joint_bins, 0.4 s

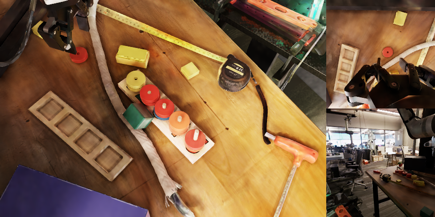R joints -14 22 -2 -112 -1 134 -128, 596 -179 64, 2 -3 -100, -93 -38 0, 51. Camera 780 204 537, -34 -30 -89, -67 75 1

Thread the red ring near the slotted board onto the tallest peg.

126 129 129 130 130 127 124 162
